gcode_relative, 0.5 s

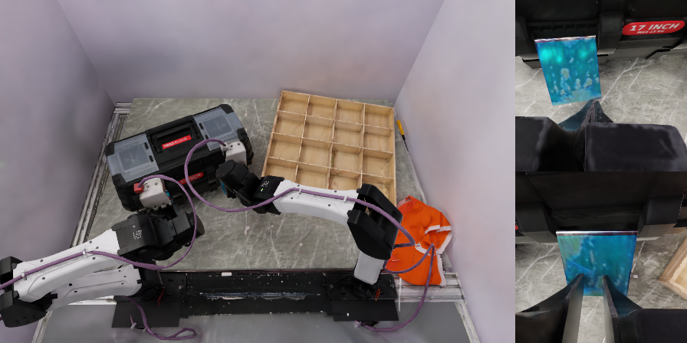R 286 77 135, 74 36 -57, 40 -92 -6, 20. L 168 238 171, 84 20 -50, 30 -95 12, 0. Camera -178 11 956, 52 -2 -86, -1 -100 1

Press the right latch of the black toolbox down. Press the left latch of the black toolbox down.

T1 G91 G1 X19.3 Y7.3 Z-6.9 A-0.1 B-0.1 C0.0 S20.3
T2 G91 G1 X22.3 Y16.8 Z-42.7 A1.9 B1.0 C-0.3 S0.0
